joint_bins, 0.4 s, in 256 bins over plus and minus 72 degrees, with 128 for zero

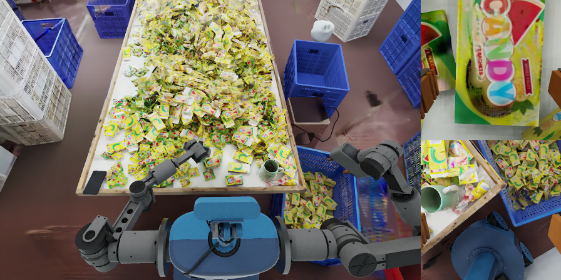R joints 47 10 -115 -72 -114 -100, 299 -479 376, 30 -1 -95, -63 -76 -19, 68. L joints 15 107 -29 -66 60 -34, 556 87 41, 37 -11 -92, -30 -95 0, 64. Camera -123 40 1238, 54 -1 -84, -1 -100 0

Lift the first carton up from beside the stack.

128 128 128 128 128 128 255 131 131 134 129 125 131 233
